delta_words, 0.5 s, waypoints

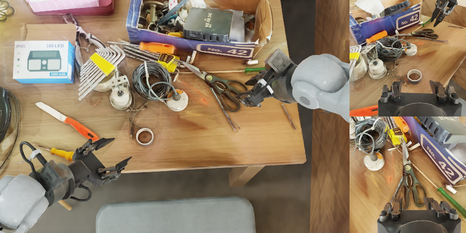R 171 1016 383, -33 90 27, 63 0 78, 46. L -129 987 223, 56 65 52, 68 0 -73, 62. Camera 1077, 0 96 30, 100 0 0

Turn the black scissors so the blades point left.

R left 17 down 45 away 8 tipnear 1 ccw 4 close 1 L right 0 tipaway 0 open 1
